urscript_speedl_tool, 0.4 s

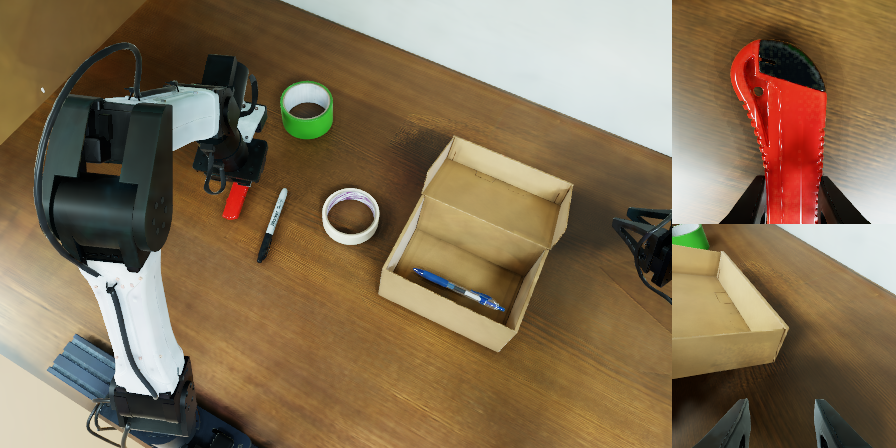R 412 709 382, -55 37 75, 83 14 54, 33. L -155 791 511, 5 97 22, 98 0 -21, 25. Camera 811, 0 88 47, 100 0 0

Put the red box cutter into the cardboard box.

speedl(in_tool([-0.001, 0.001, 0.000, 0.00, 0.00, 0.00]), a=5) # right
rq_move(167) # right
speedl(in_tool([0.038, 0.041, -0.213, -0.05, -0.01, 0.26]), a=5) # left
rq_move(255) # left
